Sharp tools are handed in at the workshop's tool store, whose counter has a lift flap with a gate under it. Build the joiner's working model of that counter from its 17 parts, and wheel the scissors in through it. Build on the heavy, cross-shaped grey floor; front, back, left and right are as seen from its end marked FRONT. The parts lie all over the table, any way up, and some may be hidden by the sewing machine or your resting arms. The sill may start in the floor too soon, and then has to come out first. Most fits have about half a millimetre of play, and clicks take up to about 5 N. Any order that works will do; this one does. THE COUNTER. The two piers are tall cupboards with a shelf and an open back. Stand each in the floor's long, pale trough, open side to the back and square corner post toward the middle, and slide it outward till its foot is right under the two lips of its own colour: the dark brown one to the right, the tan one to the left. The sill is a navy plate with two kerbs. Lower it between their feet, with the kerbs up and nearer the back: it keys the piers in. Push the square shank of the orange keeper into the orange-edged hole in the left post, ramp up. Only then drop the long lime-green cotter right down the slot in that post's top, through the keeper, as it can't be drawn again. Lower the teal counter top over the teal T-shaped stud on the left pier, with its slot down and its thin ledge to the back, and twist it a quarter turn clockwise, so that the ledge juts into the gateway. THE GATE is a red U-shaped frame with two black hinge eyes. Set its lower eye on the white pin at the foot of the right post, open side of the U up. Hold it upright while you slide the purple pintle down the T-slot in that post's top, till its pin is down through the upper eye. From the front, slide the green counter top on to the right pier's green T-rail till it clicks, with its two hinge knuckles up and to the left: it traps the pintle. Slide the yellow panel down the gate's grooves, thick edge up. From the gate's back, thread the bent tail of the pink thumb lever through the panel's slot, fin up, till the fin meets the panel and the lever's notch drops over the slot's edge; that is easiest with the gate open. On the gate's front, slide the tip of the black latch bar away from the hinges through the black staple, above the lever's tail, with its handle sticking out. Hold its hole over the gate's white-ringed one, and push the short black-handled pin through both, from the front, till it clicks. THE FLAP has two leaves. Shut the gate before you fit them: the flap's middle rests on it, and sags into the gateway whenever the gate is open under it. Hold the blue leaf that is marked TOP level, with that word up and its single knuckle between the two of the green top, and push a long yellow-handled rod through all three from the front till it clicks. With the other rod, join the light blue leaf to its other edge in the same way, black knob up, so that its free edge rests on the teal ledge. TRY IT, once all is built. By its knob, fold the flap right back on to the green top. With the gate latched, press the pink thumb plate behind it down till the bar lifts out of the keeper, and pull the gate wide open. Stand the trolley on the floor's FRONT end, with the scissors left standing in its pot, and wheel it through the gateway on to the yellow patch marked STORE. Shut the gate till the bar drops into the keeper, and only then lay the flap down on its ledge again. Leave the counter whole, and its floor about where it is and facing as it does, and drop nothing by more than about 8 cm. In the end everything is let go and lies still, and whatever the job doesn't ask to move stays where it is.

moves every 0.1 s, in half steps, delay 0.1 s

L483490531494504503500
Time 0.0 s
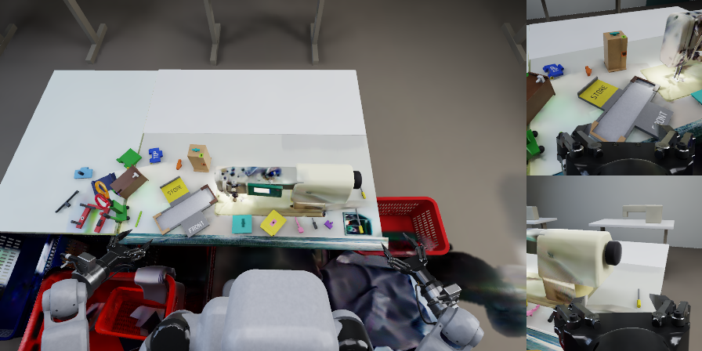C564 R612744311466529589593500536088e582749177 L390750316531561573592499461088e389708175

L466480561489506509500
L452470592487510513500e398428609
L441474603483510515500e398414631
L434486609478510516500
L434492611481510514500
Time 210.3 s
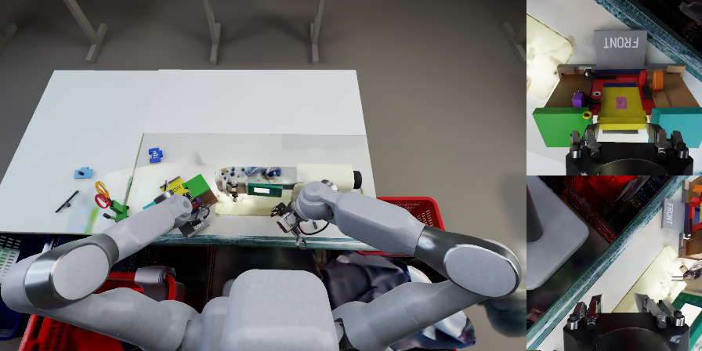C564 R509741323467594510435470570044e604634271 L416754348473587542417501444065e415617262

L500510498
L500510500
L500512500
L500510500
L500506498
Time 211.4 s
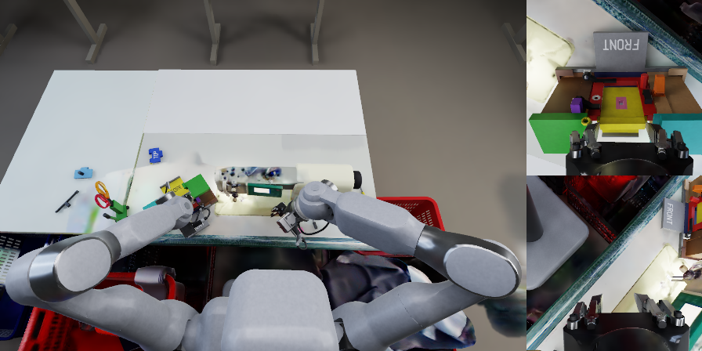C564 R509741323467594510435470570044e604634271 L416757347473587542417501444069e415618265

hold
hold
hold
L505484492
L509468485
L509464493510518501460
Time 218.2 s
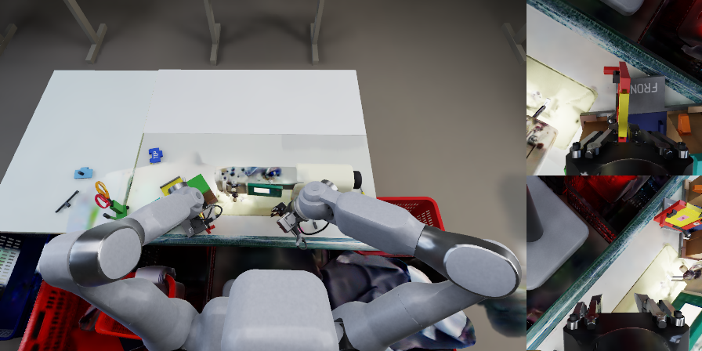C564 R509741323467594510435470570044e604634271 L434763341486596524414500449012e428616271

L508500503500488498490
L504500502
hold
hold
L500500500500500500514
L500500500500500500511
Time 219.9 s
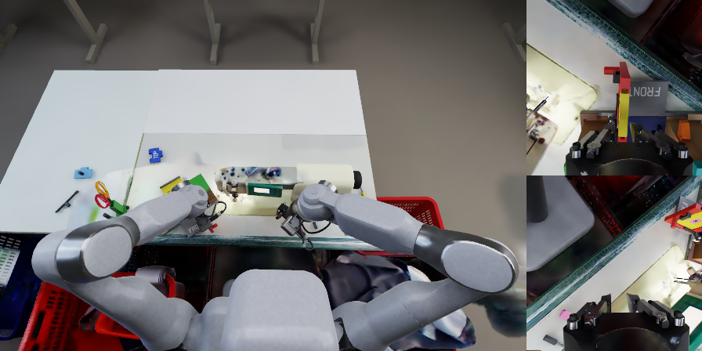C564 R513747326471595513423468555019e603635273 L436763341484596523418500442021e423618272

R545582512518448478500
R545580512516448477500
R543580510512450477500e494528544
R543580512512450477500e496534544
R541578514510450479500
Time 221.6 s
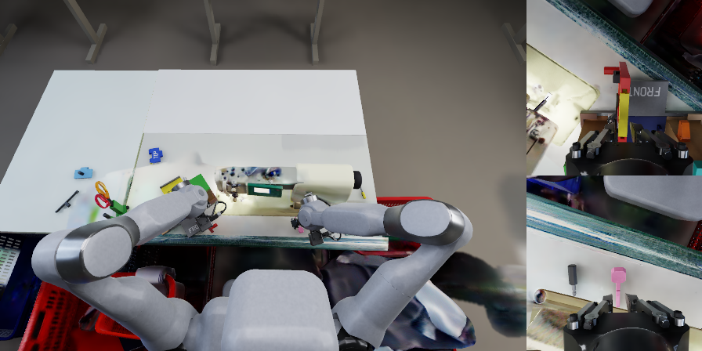C564 R534786334492597521405499469018e596647294 L435763341484596523418500442021e423618272

R500526504
R500520504
R500512504
R500504502
hold
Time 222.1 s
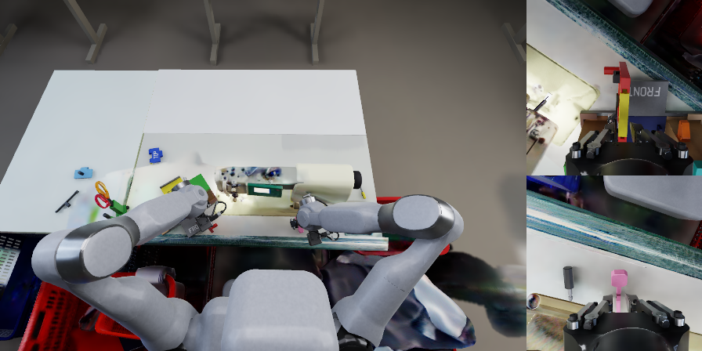C564 R533791335492598521405499470017e594650297 L435763341484596523418500442021e423618272

hold
hold
R500502500500500500483
R500502500500500500483
R500500500500500500491
hold
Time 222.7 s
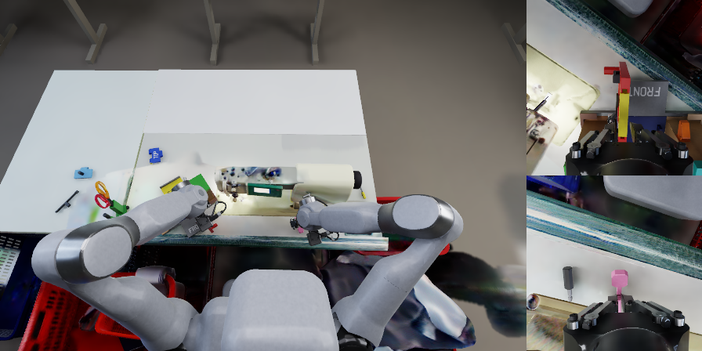C564 R533791335492598521405499470005e594650297 L435763341484596523418500442021e422618272

R500500500500500500496
R500500500500500500496
R500482500 L502482496
R500466500 L505464492
R470456497501518516496 L510446495498524496510
R438456492499536534496 L512438495497546494510e446494429
R419458487496544546496 L509434495497558492508e423506423
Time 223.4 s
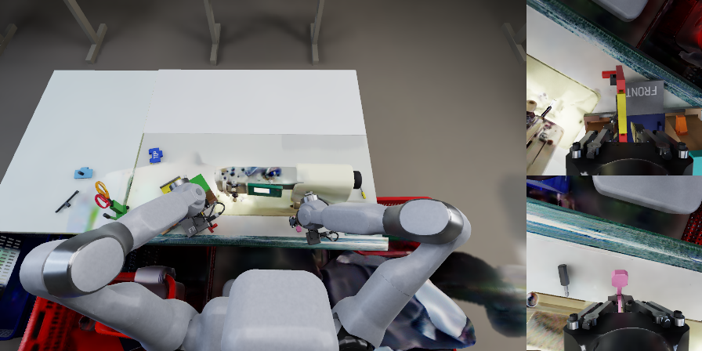C564 R529785335487597521403491479005e598649294 L437756339488597522412500453026e419617265

R409460486491548551496 L510432497499566490500
R407462482485548553496 L508434501501564488500
R407462482481548553495e556564485 L508438501503560488500
R409462482477546552495e549568490 L508456503505540490500
R407462482473544554495 L510468505505522492500e515486471
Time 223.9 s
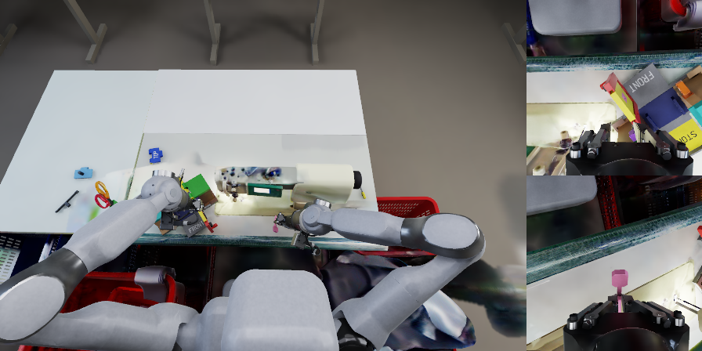C564 R506774332454585524418449525006e611659288 L439743336508598521400506508031e399623250

R407462484469540553495 L508472499505524494500e587438476
R409464482467538553495 L494470497504526498500
R411464484463536551495 L494466495504530498500
R411464480459532551495 L500462496507538495500e509492471
R409460486457528552495 L505458492509542493500
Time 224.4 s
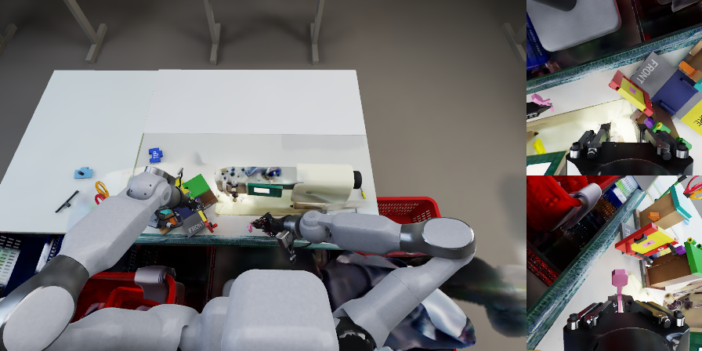C564 R482764329426563524465434567006e616676290 L442736335519596520407511536031e406618245

R409464484455524552495 L509458493511542493500
R411464486451520550495e483582531 L521458488515546489500e463522465
R411464484449518550495e475584534 L528458482517550489500e485510465
R428468492458514542495 L529478468519558490500
R445478491467508531495 L540494461523566486500
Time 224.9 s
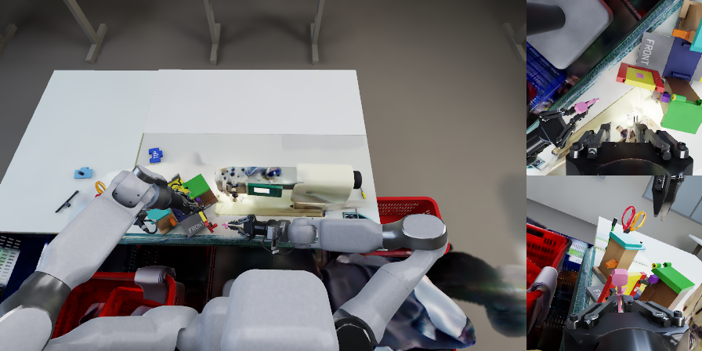C564 R460754325408533520506463593006e612693298 L446727332534592519433509574031e398623237

R472488499483504515495 L542518460528568484500e448542479
R490496499495500506495e487486513 L540532461531568485500e449546491
Re489474511 L529548464531566485500
L525554472534566483500
L518546480528550484500
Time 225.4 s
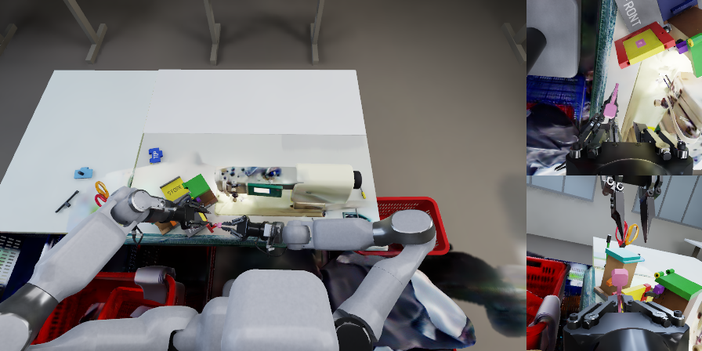C564 R455752324405526519512474596006e608696302 L455734324556581515492487599031e383636235

L514540483521536488500
L507522491510518495500
Re496488504 L503508494
Re496488504
hold
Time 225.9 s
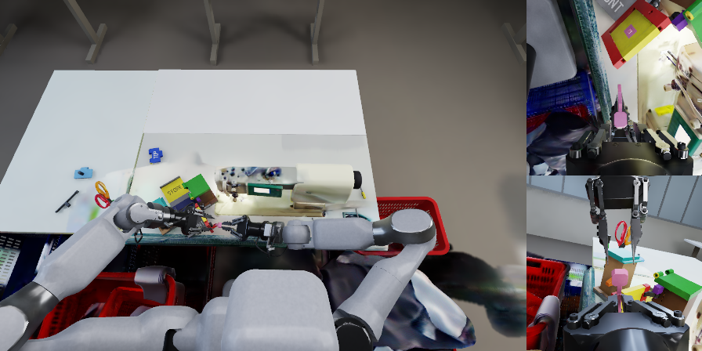C564 R455752325405525519512475596006e608695302 L457740321564576512512474596031e375646237

hold
hold
L506510499498498500500
L514520499
L518524498500498498500
L518522500
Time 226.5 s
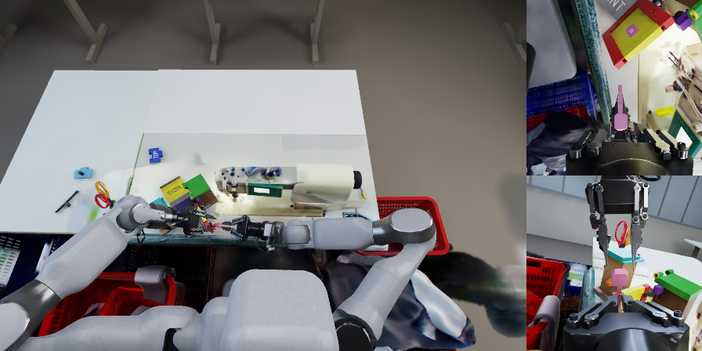C564 R455752325405525519512474596006e607695302 L459743321564576513511475596031e375646238

L510512499
L504504498
hold
hold
L500502500500500500468
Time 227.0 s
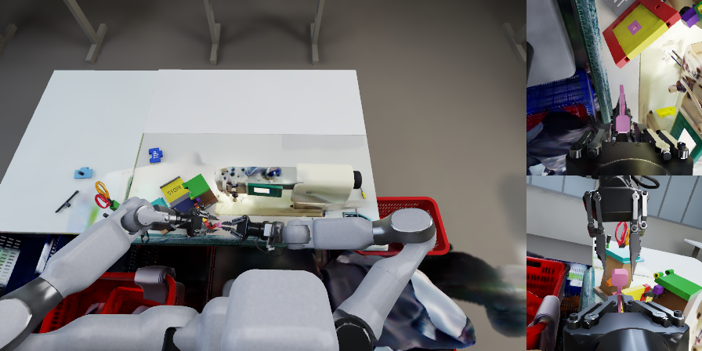C564 R455752325405525519512474596006e607694302 L461745321564575513510475596031e374647240

L500502500500500500468
L500500500500500500479
L500500500500500500481
L500500500500500500481
L500500500500500500481
R500500500500500500514
R500500500500500500513
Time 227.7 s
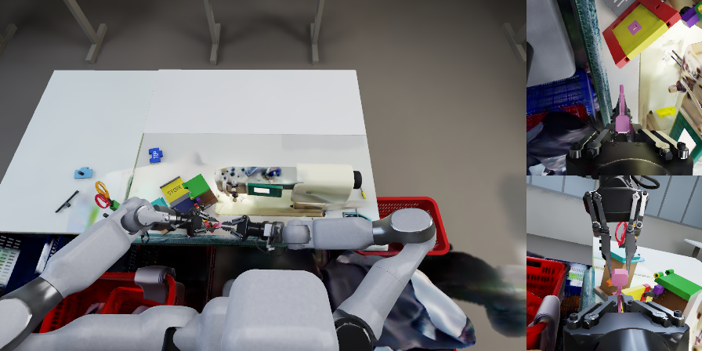C564 R455752325405525519512474596006e607694302 L461745321564575513510475596020e374647240

R502500500500500500511
hold
R510498499e504486496
R518494496e513482489
R527494494
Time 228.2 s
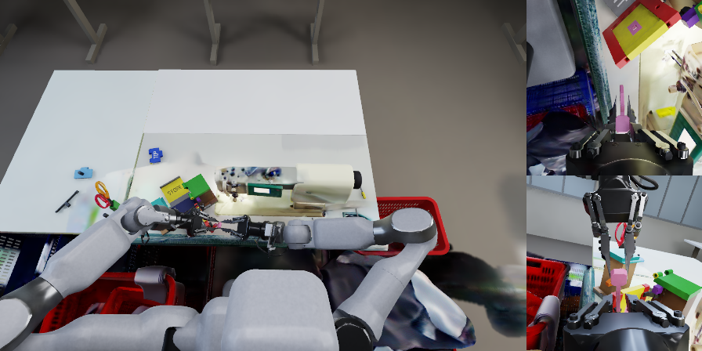C564 R456752325405525519512474596017e608693302 L461745321564575513510475596019e374647240

R529492491
R531492493
R529492491
R517496493
R504498496
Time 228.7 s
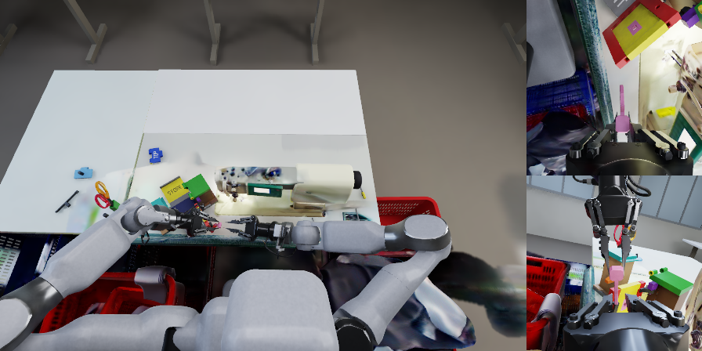C564 R463750324405525519512474596017e614690296 L461745321564575513510475596019e374647239

hold
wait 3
R532494499510496479500 L494502501493486489490
R562490500520492458500 L486502501488470479490
R588472504527486442500 L478504502484458472490
R600472499530478432500 L478504502481452470490
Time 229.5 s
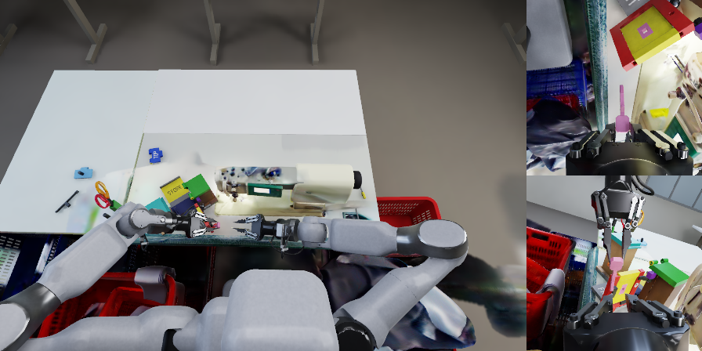C564 R472749323412544517501465594017e618680289 L459745321570570518495481598019e373649236

R602466507530474434500 L474506500477444468490
R600472507524474438500 L470506499475438468490
R599474511519472439500 L466508497471436469490
R601474511518468437500 L468508497469436469490
R583476515513472449500 L468510497468436473490
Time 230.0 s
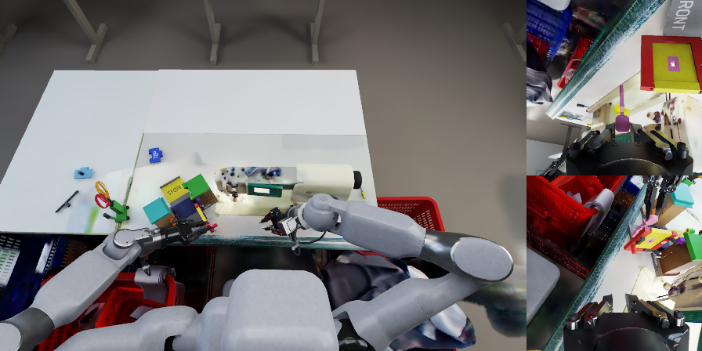C564 R498744322448584511453460579017e618657277 L453747323572555542443511581019e377645225

R563480512508478461500e472456501 L470510495468436475490
R535490509504488478500e486484503 L472508496468440477490
R505492507 L474508494466444479490e536466481
L476506498467448483490e534468483
L478506496469454485490
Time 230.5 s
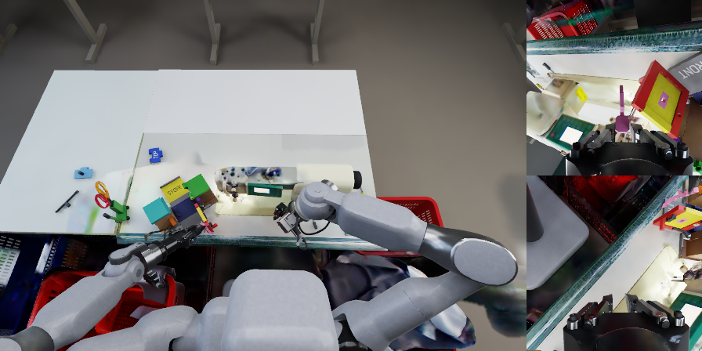C564 R509741323467594510435470570017e613648277 L444749323554558561416545531019e385637219

L482502496473458484490
L482500500473458486490
L484502501473462486490
L486498501475466488490
L482500502475466488490
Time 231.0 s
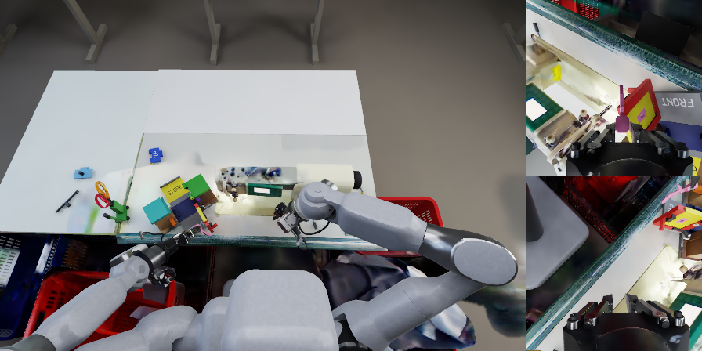C564 R509741323467594510435470570017e613648277 L439752322538569562421559483019e390632217

L484498503477466488490
L482500502477466486490
L482504500473468486490
L478506502473468486490
L476504504473466486490
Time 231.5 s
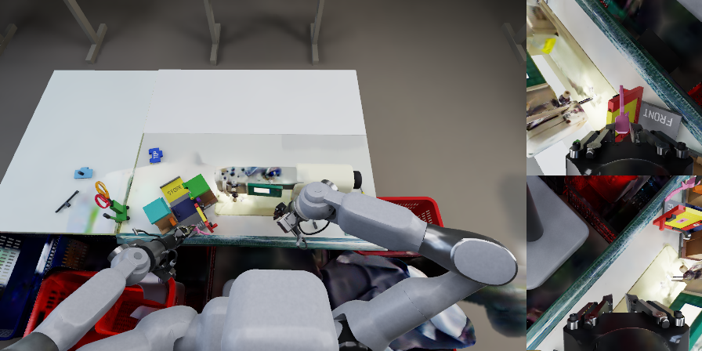C564 R509741323467594510435470570017e613648277 L435752322530578555441560446019e393630217

L476506502472466481490
L476504504472466481490
L472506503470462479490
L472506503470460477490
L468508503468458473490
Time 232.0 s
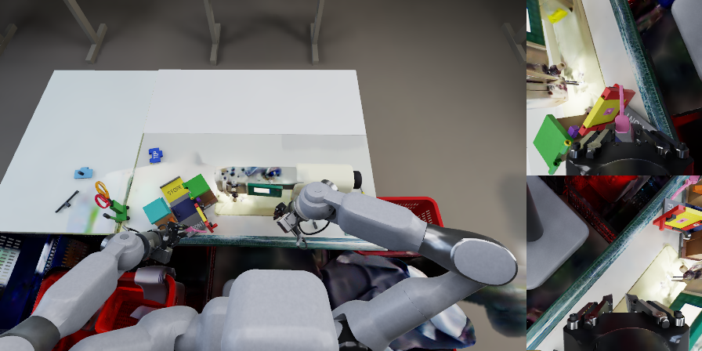C564 R509741323467594510435470570017e613648277 L430754321529586542475549416019e394627224

L468510503469456469490
L463512507467452463490
L461516505467450461490e480512540
L459520508472446457490e471522532
L461524505474444453490
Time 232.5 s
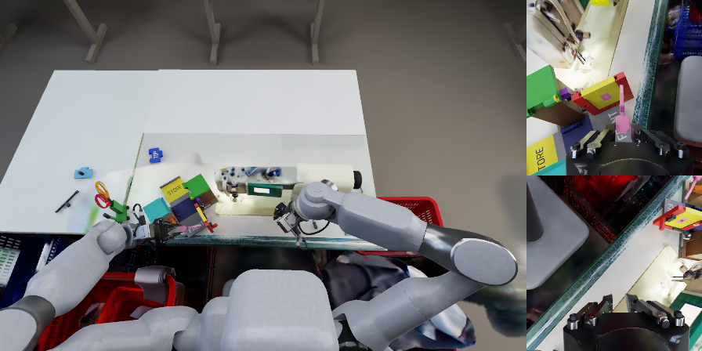C564 R509741323467594510435470570017e613648277 L423757322543584532526522406019e390630232

L485548515481456462490
L508568527488468475490
L518564518493484485490
L511550509
L503536506
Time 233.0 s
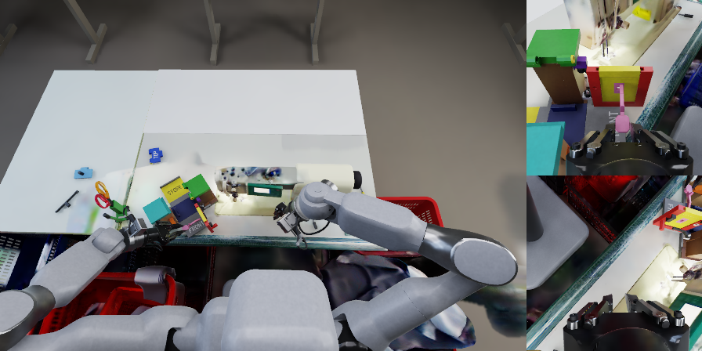C564 R509741323467594510435470570017e613648277 L423769326554576536555500416019e379641239

L502528504
L500516502
L498506502
hold
hold
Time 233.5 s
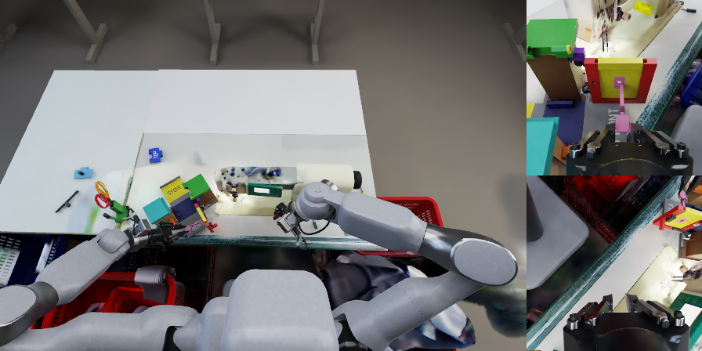C564 R509741323467594510435470570017e612649277 L424773326554576536555500416020e376645241

L496502500
L496502500
hold
R468510503493508509482
R435520506486516517482
R413530510480522522491
R398532513476526526500
R394534513474526526500
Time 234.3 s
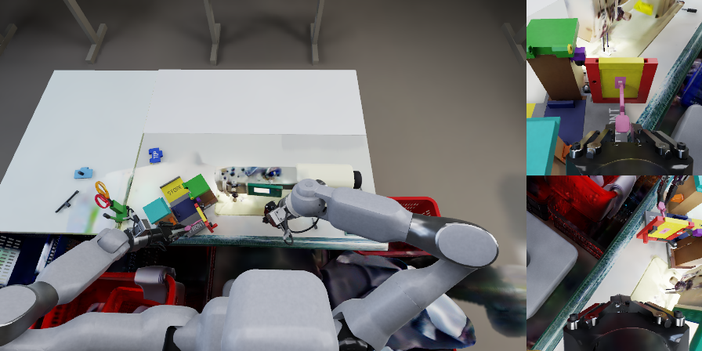C564 R494745325456590505448470580000e608652286 L424773326554576536555500416020e376645241

R394534513474524526500
R392534512470524525500
R392536514468524525500
R394534517468522523500
R394534515468522523500
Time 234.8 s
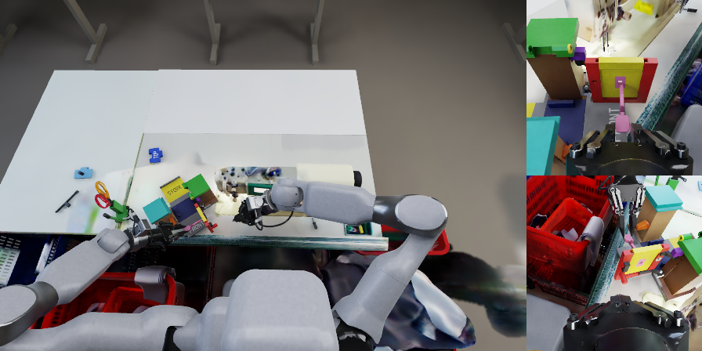C564 R466753328436577494473485595000e596665304 L424773326554576536555500417020e376645241

R409534512474516518500
R425538507481510512500
R449530505491506505500
R470524501
R488510501e491518507
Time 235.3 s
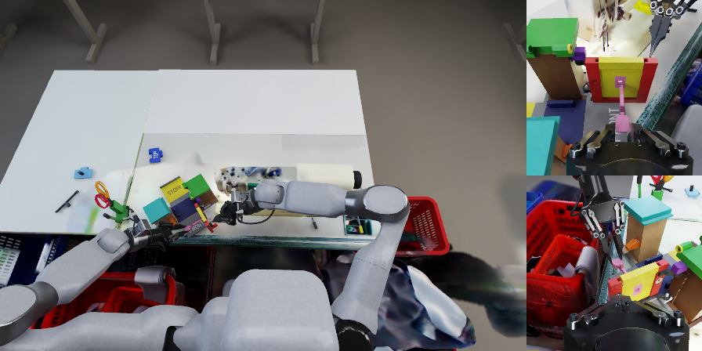C564 R447761329427567489484499599000e585679315 L424773326554576536555500417020e376645241

R498506502e502514502
R502502502
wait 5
R496500498
R492498495
R491498493
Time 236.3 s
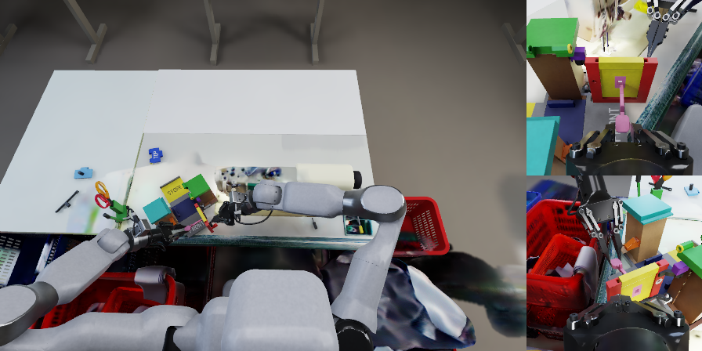C564 R446762330427568489484499599000e584681316 L424773326554576536555500417020e376645241

R491498489
R495500493
R496500496
hold
hold
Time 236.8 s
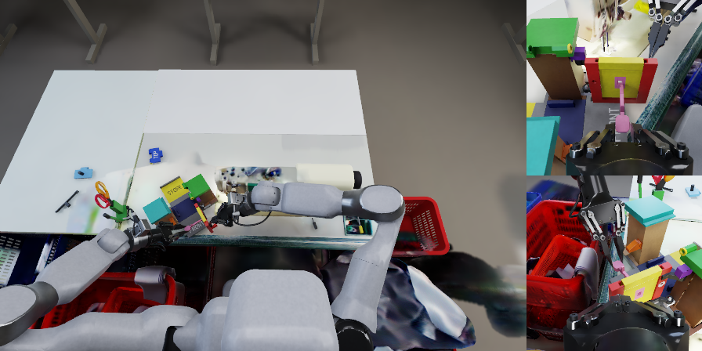C564 R445762329427568489484499599000e583681316 L424773326554576536555500417020e376645241

L498500500502502500490
hold
L500500502
L500500502502502498490
L502500504
L504500502
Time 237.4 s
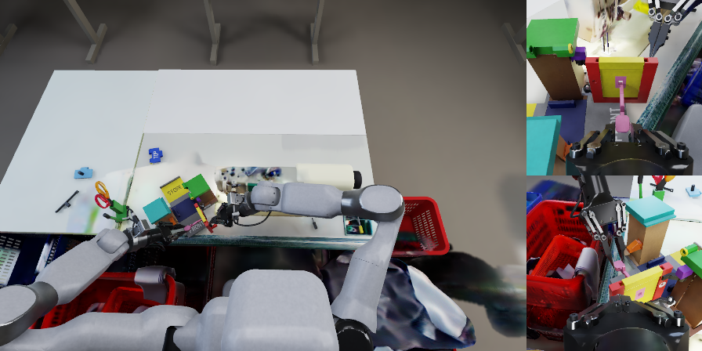C564 R445762328427568489484499599000e583681316 L423774327555575536554501416020e375646241

L506500503
L508500505
L506500505
L502500504
hold
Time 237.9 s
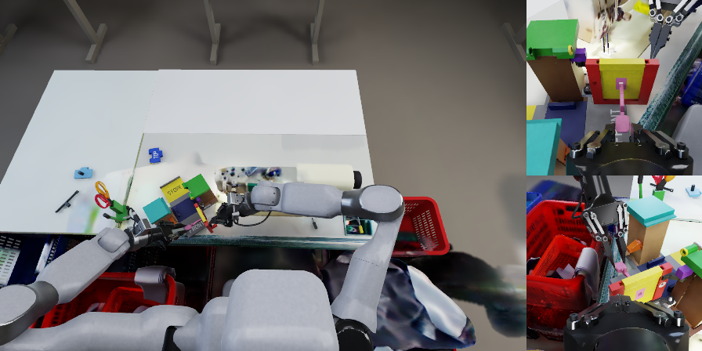C564 R445762328427568489484499599000e583681316 L424774327555575536554501416020e375646242

L500500504
L504500502
L504500502
L506500501
L508500499
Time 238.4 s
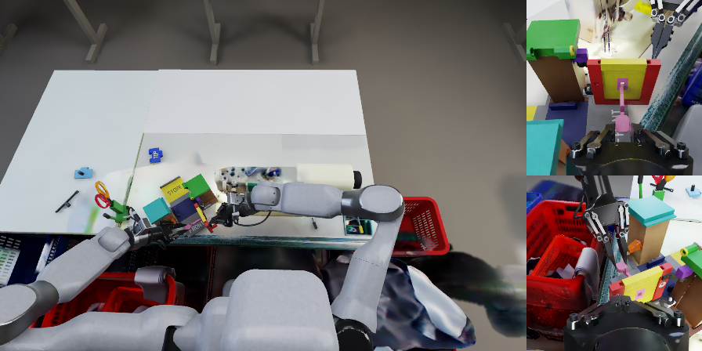C564 R445762328427568489484499599000e583681316 L424774328555576536554501416020e375647242

L510500503
L512500505
L511498507
L500500500500500500490
L500500500
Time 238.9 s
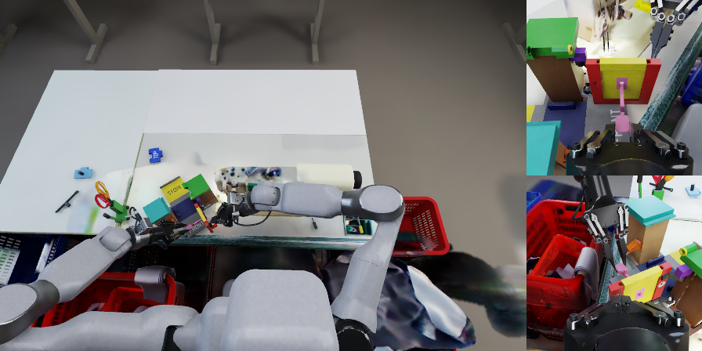C564 R445762329427568489484499599000e583681316 L425775328554576536554501416020e375647242

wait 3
L500498498
L499496494502502502490
L499496494
L500494498
L502494502
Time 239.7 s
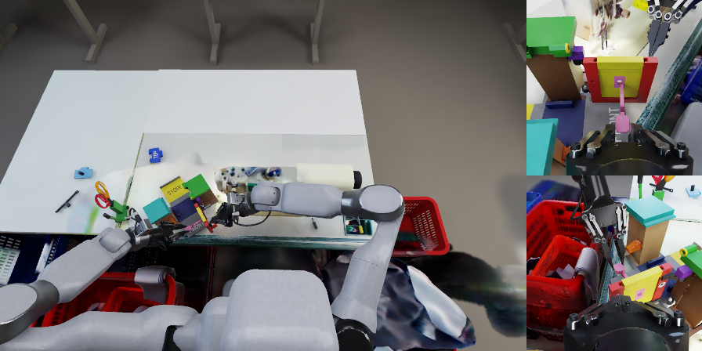C564 R445762328427567489484499599000e583681316 L424775327554577535554501416019e375646242

L502496504
L502496504
L502496502
L502496502
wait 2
L500498502
L500498504
L500500504
L500500504
L499500506
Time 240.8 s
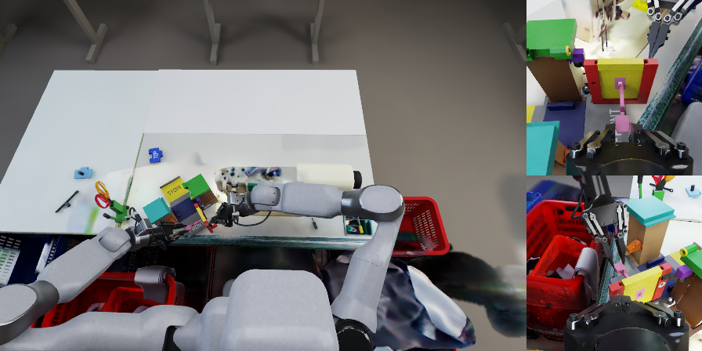C564 R445762328427567489484499599000e583681316 L424774327554576536553502415019e375646242

L499500506
L502502502
L502504498
L504504498
L504504498
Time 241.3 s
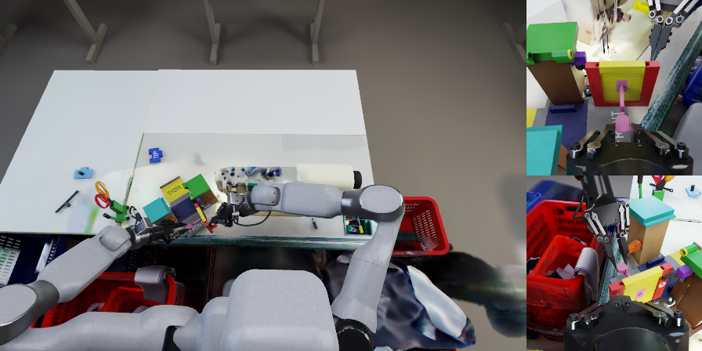C564 R445762328427567489484499599000e583681316 L425773328554576536553503415019e375646242

L506504501
L508504503
L508504503
L510504503
L510504503
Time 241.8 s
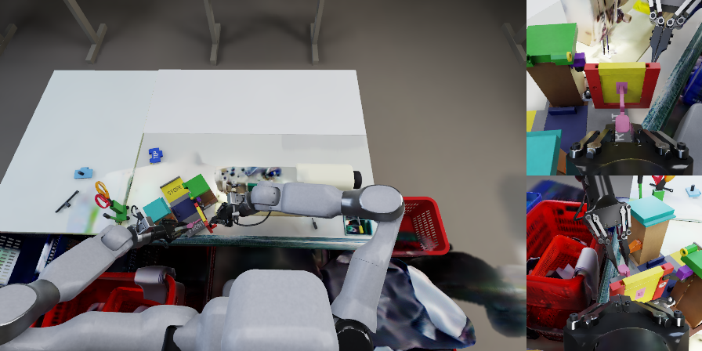C564 R445762328427567489484499599000e583681316 L426774329554576536553503415019e375647242

L510504503
L510506503
L510506503
L508504501
L508504501
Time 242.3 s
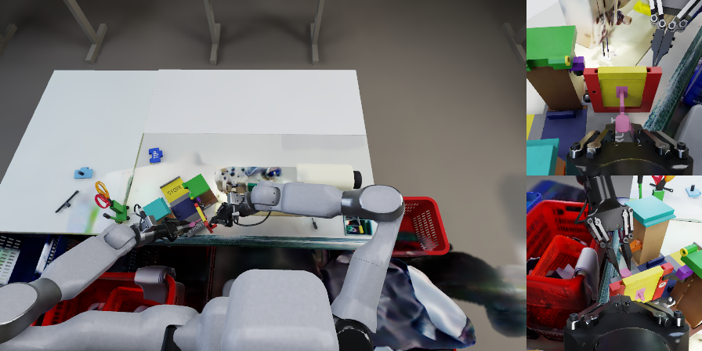C564 R445762328427567489484499599000e583681316 L428774330554576536553503415020e374648243

L508506503
L508506503
L508504503
L508502503
L510502503
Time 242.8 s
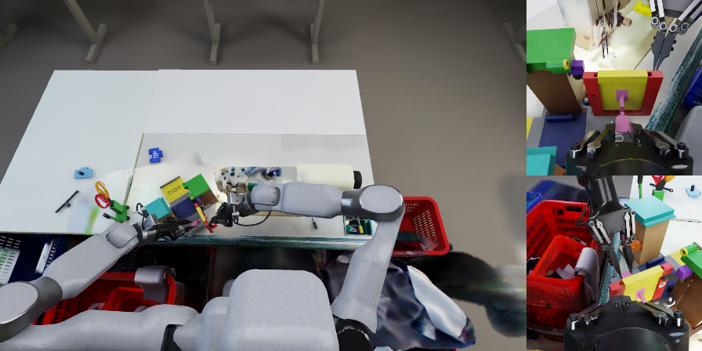C564 R445762328427567489484499599000e583681316 L429774331554576536553503415020e373649244

L510502503
L510502503
L500500500
L500500500500500500490
hold
